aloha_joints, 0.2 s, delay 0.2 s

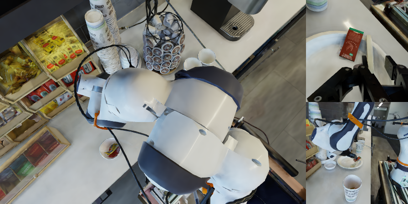R joints 29 20 -16 -127 -23 101 -36, 370 -27 74, -52 -58 -62, -82 55 17, 34. Camera 176 153 882, 23 -21 -95, -68 -74 0
[0.513, 0.342, -0.283, -2.209, -0.394, 1.756, -0.622, 0.39]

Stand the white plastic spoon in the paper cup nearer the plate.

[0.504, 0.377, -0.287, -2.265, -0.403, 1.846, -0.599, 0.39]
